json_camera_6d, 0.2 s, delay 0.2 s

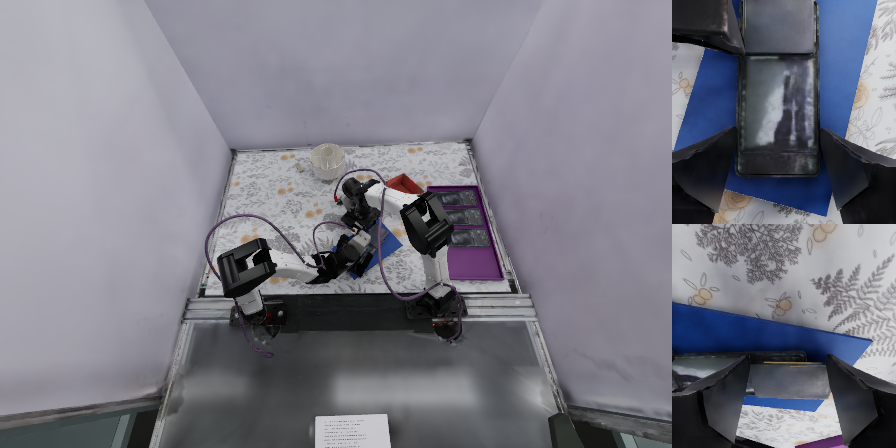R 119 18 1039, -3 40 92, 65 -69 33, 69. L 81 120 991, 56 -27 78, 76 54 -35, 76. Camera 952, -6 -48 -87
{"right": {"position": [0.119, 0.018, 1.039], "rotation": [-0.763, -0.602, 0.236, 0.646, -0.691, 0.326], "gripper": 0.069}, "left": {"position": [0.081, 0.120, 0.991], "rotation": [0.329, -0.793, -0.513, 0.762, 0.544, -0.352], "gripper": 0.076}}

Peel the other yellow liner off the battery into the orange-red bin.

{"right": {"position": [0.119, 0.018, 1.040], "rotation": [-0.763, -0.602, 0.235, 0.645, -0.690, 0.329], "gripper": 0.058}, "left": {"position": [0.078, 0.124, 0.993], "rotation": [0.351, -0.799, -0.489, 0.760, 0.548, -0.349], "gripper": 0.058}}
